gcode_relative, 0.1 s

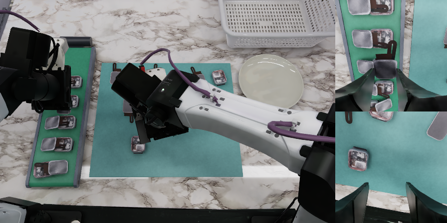R 220 19 80, 27 10 -96, 30 -95 -2, 59. L 286 264 106, 46 1 -89, 1 -100 0, 34. Camera 7 3 704, 40 0 -92, 2 -100 1

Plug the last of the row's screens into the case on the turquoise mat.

T1 G91 G1 X2.6 Y-12.3 Z0.1 A0.7 B-0.9 C2.8 S59.9
T2 G91 G1 X-3.0 Y-5.3 Z-1.0 A-0.6 B-0.3 C0.0 S23.2
